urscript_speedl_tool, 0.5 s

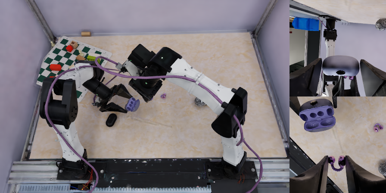R -16 762 406, -32 94 13, 55 8 84, 29. L -106 841 409, 72 59 -37, 38 11 92, 65. Camera 960, -3 88 47, 100 4 0

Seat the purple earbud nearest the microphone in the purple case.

speedl(in_tool([0.003, -0.001, 0.012, 0.01, 0.00, 0.00]), a=5) # right
rq_move(189) # right
speedl(in_tool([-0.019, 0.015, 0.023, 0.08, 0.01, 0.06]), a=5) # left
rq_move(185) # left
